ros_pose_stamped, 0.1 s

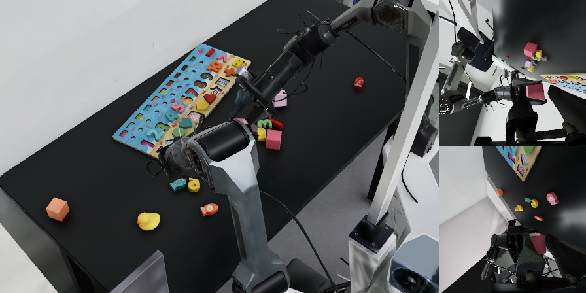R 308 -17 142, 11 89 -44, -58 -31 -76, 31. L 287 13 145, 1 -92 -39, 83 23 -51, 49. Camera -267 723 1117, 43 -50 -75, -77 -64 -1
right_pose: {position: {x: 0.3084, y: -0.0175, z: 0.1424}, orientation: {x: -0.799, y: 0.287, z: 0.117, w: 0.515}}
right_gripper: {position: 0.0314}
left_pose: {position: {x: 0.2875, y: 0.0134, z: 0.1445}, orientation: {x: 0.387, y: 0.739, z: -0.485, w: 0.262}}
left_gripper: {position: 0.0488}

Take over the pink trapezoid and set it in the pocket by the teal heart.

right_pose: {position: {x: 0.3086, y: -0.0173, z: 0.1424}, orientation: {x: -0.800, y: 0.286, z: 0.116, w: 0.515}}
right_gripper: {position: 0.0000}
left_pose: {position: {x: 0.2911, y: 0.0059, z: 0.1455}, orientation: {x: 0.386, y: 0.740, z: -0.483, w: 0.263}}
